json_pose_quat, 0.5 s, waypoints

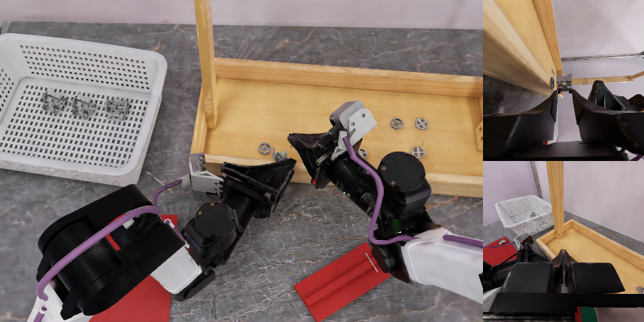R 387 -76 157, 73 68 -1, 68 -73 0, 0. L 372 -63 79, 89 -45 -3, 2 -3 100, 31. Camera -23 -3 841, 47 2 -88, 3 -100 0
{"right": {"position": [0.387, -0.076, 0.157], "rotation": [0.257, -0.661, -0.261, -0.655], "gripper": 0.000}, "left": {"position": [0.372, -0.063, 0.079], "rotation": [0.590, 0.613, 0.372, 0.371], "gripper": 0.031}}

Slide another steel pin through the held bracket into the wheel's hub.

{"right": {"position": [0.392, -0.066, 0.140], "rotation": [0.254, -0.662, -0.259, -0.655]}, "left": {"gripper": 0.000}}
